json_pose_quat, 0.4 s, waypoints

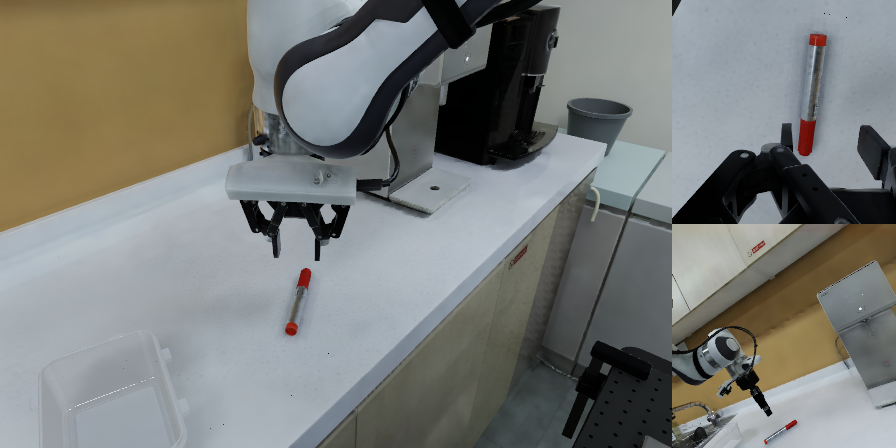R 537 94 103, 9 -7 -99, 79 61 3, 53. Camera 139 464 467, 57 -64 -51, -75 -66 0
{"arm": {"position": [0.537, 0.094, 0.103], "rotation": [0.054, 0.441, 0.896, -0.011], "gripper": 0.053}}

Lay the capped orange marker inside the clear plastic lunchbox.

{"arm": {"position": [0.549, 0.081, 0.099], "rotation": [-0.002, 0.454, 0.891, 0.001], "gripper": 0.052}}
